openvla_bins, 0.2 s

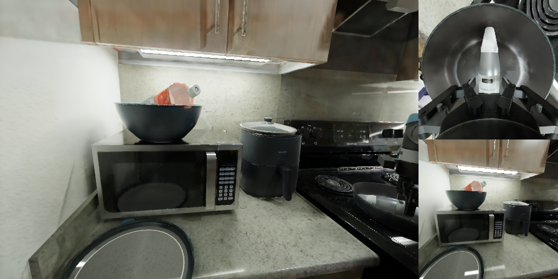R 643 221 553, -1 98 19, 59 -15 79, 66. Camera 417, 3 -98 -22

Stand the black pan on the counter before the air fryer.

128 123 127 128 128 128 197
